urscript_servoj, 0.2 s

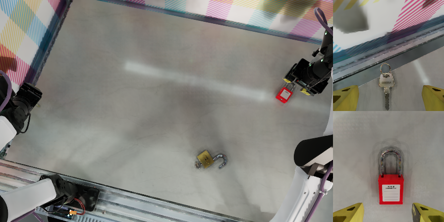R joints -4 150 151 -84 3 21, 517 -350 78, 11 -5 -99, -42 -91 0, 46. L joints 37 83 35 -2 -10 -27, 258 538 56, 38 52 -77, 89 -42 16, 62. Camera 142 16 748, 26 6 -96, 23 -97 1
servoj([-0.0731, 2.6138, 2.6303, -1.4702, 0.0527, 0.3674]) # right
rq_move(128) # right
servoj([0.6515, 1.4485, 0.6024, -0.0398, -0.1746, -0.4794]) # left
rq_move(84) # left

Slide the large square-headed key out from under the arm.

rq_move(129) # right
servoj([0.6456, 1.4776, 0.5987, -0.0219, -0.1872, -0.4950]) # left
rq_move(161) # left
